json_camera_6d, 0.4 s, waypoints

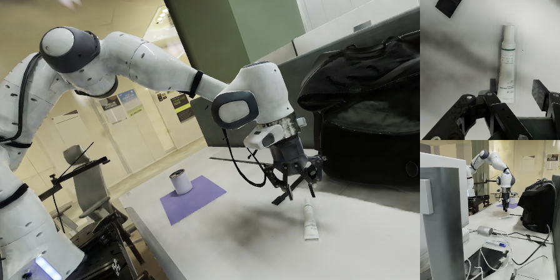R 236 139 550, 39 90 21, 85 -26 -46, 50. Camera 415, -38 -90 -21
{"arm": {"position": [0.236, 0.139, 0.550], "rotation": [0.354, -0.358, 0.864, 0.851, -0.258, -0.456], "gripper": 0.050}}

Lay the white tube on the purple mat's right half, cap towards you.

{"arm": {"position": [0.261, 0.203, 0.562], "rotation": [0.355, -0.345, 0.869, 0.854, -0.258, -0.451], "gripper": 0.050}}
